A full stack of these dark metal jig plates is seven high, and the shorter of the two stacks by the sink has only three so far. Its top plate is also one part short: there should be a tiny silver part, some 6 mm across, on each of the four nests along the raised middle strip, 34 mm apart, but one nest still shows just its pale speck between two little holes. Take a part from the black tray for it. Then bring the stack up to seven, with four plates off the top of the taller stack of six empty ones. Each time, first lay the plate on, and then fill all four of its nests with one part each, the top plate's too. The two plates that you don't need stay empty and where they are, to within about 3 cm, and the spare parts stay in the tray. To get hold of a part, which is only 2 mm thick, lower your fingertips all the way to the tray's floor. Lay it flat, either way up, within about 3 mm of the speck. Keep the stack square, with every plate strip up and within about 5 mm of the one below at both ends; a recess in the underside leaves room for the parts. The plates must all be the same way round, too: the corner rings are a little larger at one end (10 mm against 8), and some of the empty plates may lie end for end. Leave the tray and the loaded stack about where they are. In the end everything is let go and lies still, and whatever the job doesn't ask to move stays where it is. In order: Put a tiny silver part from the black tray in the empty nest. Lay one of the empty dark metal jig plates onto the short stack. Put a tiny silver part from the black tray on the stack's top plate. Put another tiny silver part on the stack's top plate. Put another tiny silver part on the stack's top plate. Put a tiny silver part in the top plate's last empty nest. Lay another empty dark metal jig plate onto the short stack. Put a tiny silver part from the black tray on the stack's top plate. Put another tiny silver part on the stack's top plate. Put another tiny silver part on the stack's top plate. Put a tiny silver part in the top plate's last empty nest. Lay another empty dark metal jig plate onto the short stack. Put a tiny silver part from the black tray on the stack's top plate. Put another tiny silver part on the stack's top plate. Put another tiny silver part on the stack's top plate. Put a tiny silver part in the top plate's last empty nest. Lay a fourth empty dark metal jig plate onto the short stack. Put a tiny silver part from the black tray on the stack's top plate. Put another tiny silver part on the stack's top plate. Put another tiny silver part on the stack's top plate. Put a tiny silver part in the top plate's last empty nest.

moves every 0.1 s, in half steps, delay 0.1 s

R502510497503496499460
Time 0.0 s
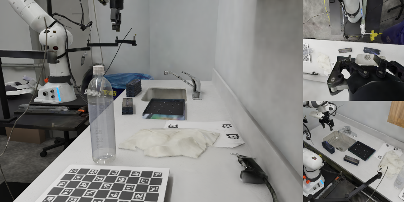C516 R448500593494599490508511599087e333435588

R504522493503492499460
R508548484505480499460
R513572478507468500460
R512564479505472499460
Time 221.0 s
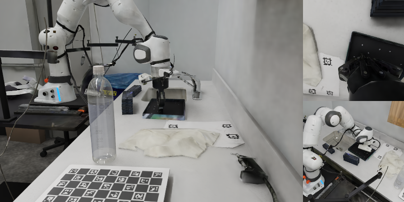C516 R507592524501600500492500600004e431451572

R494504499
R494504499
R494504499
R494504499
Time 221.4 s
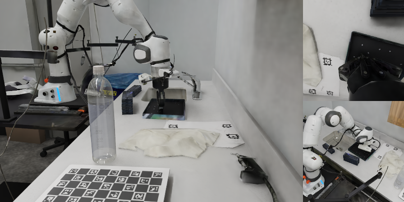C516 R507592524501600500493500600004e431451572

R494504499
R494504499
R494504499
R494504499
R494502499
R494502499
R494504499
R494504499
R494502499
R494504499
R494504499
R494502499
R494502499
R494502499
R494502499
R494504499
R494488499
R494474499
R472446509
R448416520
R414390539
R386374558
R403394556
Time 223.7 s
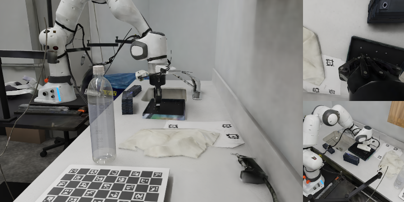C516 R502587524500600499494501600004e426446573

R391396565
R381400566
R379408565
R383416567
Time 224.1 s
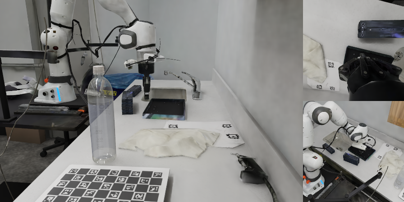C516 R488575531499600498494502600004e410435575

R392426563
R413438553
R428468543
R443490533
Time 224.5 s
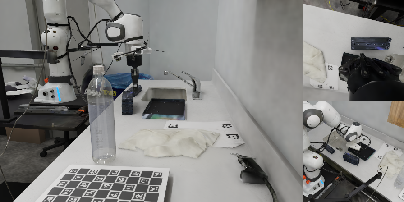C516 R476568538500600499494501600004e393428574

R452506525
R462512517
R473508510
R484506507
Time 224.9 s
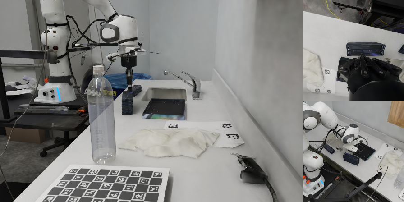C516 R469570542499600500494499600004e388427574

R492504502
R497504501
R499502497
R501502498
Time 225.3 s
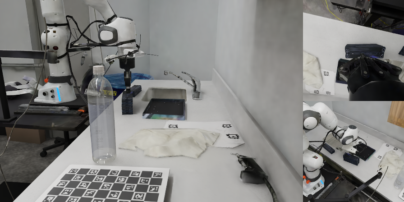C516 R467572543500600500494500600004e388427574

hold
hold
R503496499
R503496499
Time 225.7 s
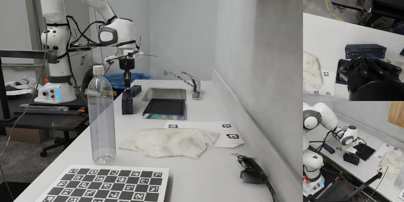C516 R467573542500600500494500600004e389427574

R503496499
R502496501
R502496501
R500496500
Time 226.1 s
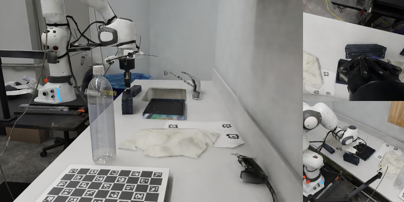C516 R467573543500600500494500600004e389427574

R501496498
R501496498
hold
R501498498
hold
R501500498
R500502500
R500504500
R500504500
R500506500
R500506500
R500506500
R498508499
R498508499
R498508499
R498508499
R498508499
R500506500
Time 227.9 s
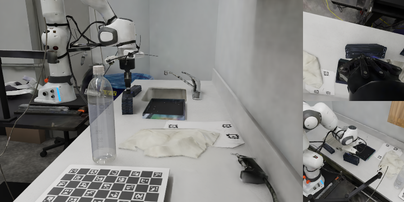C516 R467573542500600500493500600004e389427574

hold
hold
hold
hold
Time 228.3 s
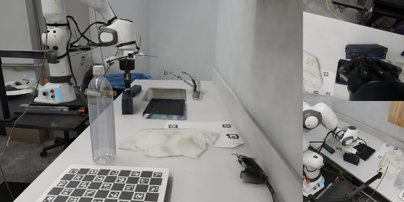C516 R467574542500600499493501600004e390427574

hold
R501498503502500501514
R501498503500500500514
R502498501500500500513
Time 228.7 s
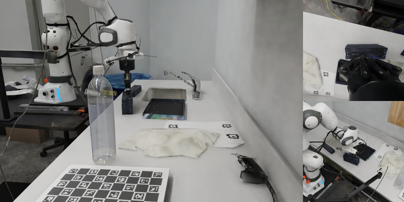C516 R467574542500600500493500600009e390427574

hold
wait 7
R499488502
R499476502
R523466493
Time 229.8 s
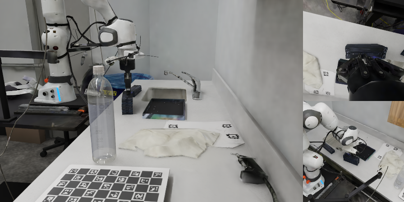C516 R468574542501600500493500600018e390427574

R544456485
R564474475
R576498471
R579526470
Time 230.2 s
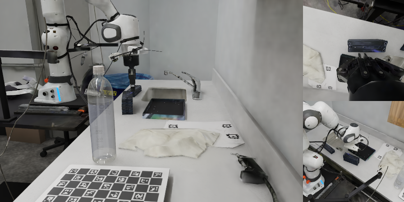C516 R475568540503600500493501600018e391428574

R581548469500498507500
R583560466499498509500
R584562464499498509500
R584566462500498507500
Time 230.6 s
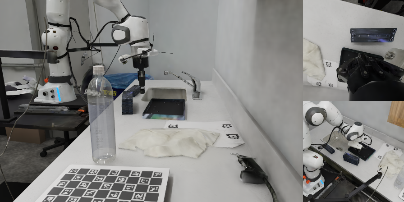C516 R487571537503600500494500600018e403431576

R580566459500500507500
R573564460501500505500
R553550466501500505500
R540550473503498507500
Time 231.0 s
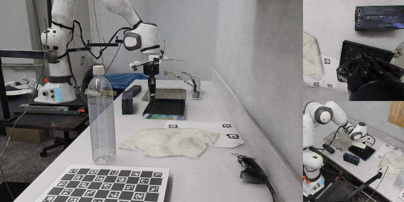C516 R498579533502600499493501600018e417439577

R528546477504498505500
R523544481
R516540484
R511530486
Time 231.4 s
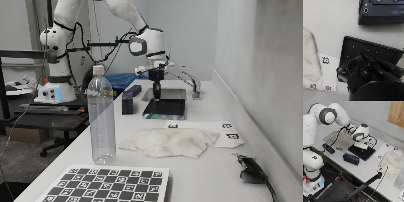C516 R503585531501600499493501600018e424444576

R506528490
R503526490
R501522491
R501520491
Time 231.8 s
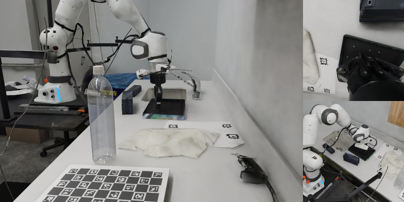C516 R504588531500600499493501600018e427446575

R500516488
R500514488
R500514488
R502512489
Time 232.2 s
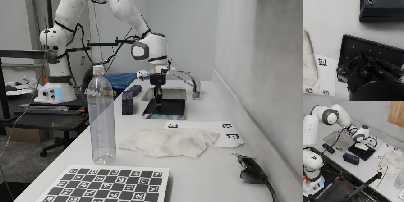C516 R504590531500600500493500600018e428447575

R502512489
R502512489
R502514489
R500514488
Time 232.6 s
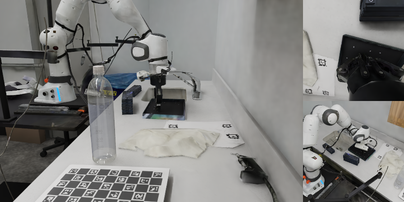C516 R504590531500600500493500600018e428447575

R500514488
R500512488
R503512488
R503512488
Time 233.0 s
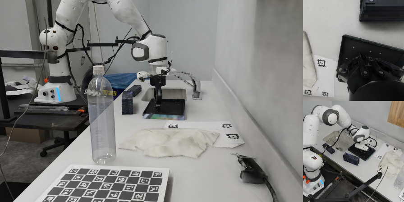C516 R504591531499600500493500600018e428448575

R503512488
R502510489
R501508491
R501506494
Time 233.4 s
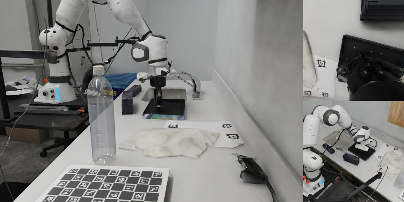C516 R504592531499600500493500600018e429448574

R501506494
R500504496
R499504497
hold
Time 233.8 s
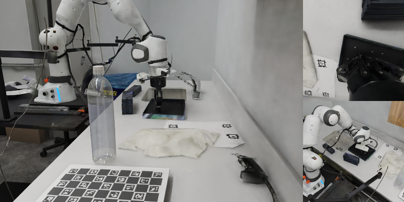C516 R504592530500600501493499600018e429449574

hold
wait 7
R498504499499500502482
R498504499499500502482
R498504499499500502485
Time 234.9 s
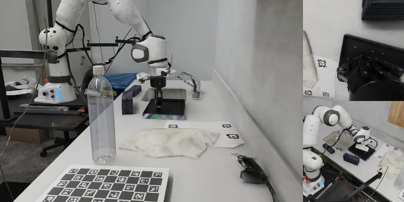C516 R504592530500600501493499600010e429449574

R497504498499502502495
R497502498499502502495
R497502498499502502495
R497502498
R497502498
R497502498
R497502498
R497502498
R497502498
R497502498
R497502498
R497502498
R497502498
R497502498
R497502498
R497502498
R497502498
R497502498
R497502498
R497502498
R497492498
R497480498
R489450503
R482418510
R452396534
R422378560
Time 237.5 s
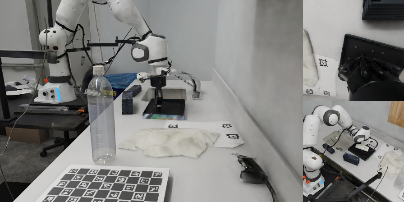C516 R505590529501600500493500600004e427447574

R421398562
R408412571
R404428571
R397436571
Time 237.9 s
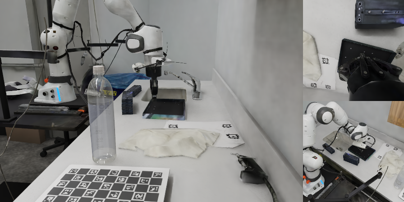C516 R498580535501600499493501600004e417439577

R396436573
R396436575
R397436574
R396440575
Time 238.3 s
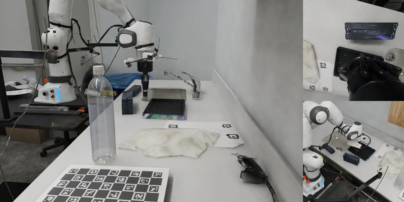C516 R487575543498600499493501600004e406433577

R399444575
R404450571
R422458560
R434472551
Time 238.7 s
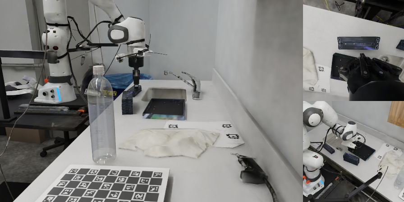C516 R476571551498600499493501600004e393428577

R444484546
R452494541
R458498535
R468494530
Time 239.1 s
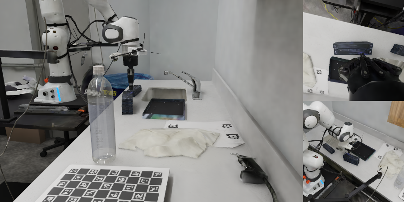C516 R470571556498600500493500600004e387427576

R477494523
R483496517
R485496517
R486496515
